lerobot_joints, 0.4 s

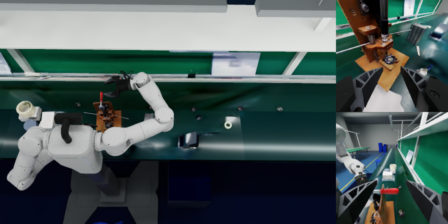R joints -10 -25 -2 -92 71 -4 63, 406 -84 361, -5 96 -26, 100 5 0, 73. L joints 126 -61 -68 -129 -2 30 -18, 247 6 99, 50 -63 -60, -74 -66 8, 53. Camera -487 -469 1817, 45 0 -89, 1 -100 1
{"right_j1.pos": -10.3, "right_j2.pos": -25.0, "right_j3.pos": -1.6, "right_j4.pos": -92.2, "right_j5.pos": 70.8, "right_j6.pos": -3.8, "right_j7.pos": 62.8, "right_grip.pos": 81, "left_j1.pos": 126.4, "left_j2.pos": -61.2, "left_j3.pos": -68.4, "left_j4.pos": -128.6, "left_j5.pos": -2.2, "left_j6.pos": 30.1, "left_j7.pos": -17.6, "left_grip.pos": 60}

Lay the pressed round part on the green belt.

{"right_j1.pos": -10.2, "right_j2.pos": -25.0, "right_j3.pos": -1.5, "right_j4.pos": -92.0, "right_j5.pos": 70.9, "right_j6.pos": -3.8, "right_j7.pos": 62.8, "right_grip.pos": 83, "left_j1.pos": 119.1, "left_j2.pos": -60.6, "left_j3.pos": -61.0, "left_j4.pos": -119.1, "left_j5.pos": -3.9, "left_j6.pos": 18.6, "left_j7.pos": -13.4, "left_grip.pos": 60}
